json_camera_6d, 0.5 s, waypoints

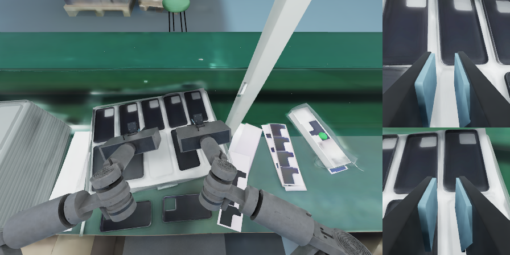R 14 -16 574, -19 -36 91, 98 -18 13, 15. L -180 18 565, -7 -26 96, 97 -23 1, 15. Camera 625, 1 -48 -87
{"right": {"position": [0.014, -0.016, 0.574], "rotation": [-0.119, -0.915, -0.384, 0.975, -0.180, 0.128], "gripper": 0.015}, "left": {"position": [-0.180, 0.018, 0.565], "rotation": [-0.219, -0.937, -0.272, 0.973, -0.229, 0.006], "gripper": 0.015}}

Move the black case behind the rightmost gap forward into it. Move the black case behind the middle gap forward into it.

{"right": {"position": [0.003, -0.051, 0.627], "rotation": [-0.114, -0.833, -0.541, 0.969, -0.212, 0.123], "gripper": 0.015}, "left": {"position": [-0.193, -0.010, 0.613], "rotation": [-0.245, -0.895, -0.371, 0.966, -0.259, -0.014], "gripper": 0.015}}
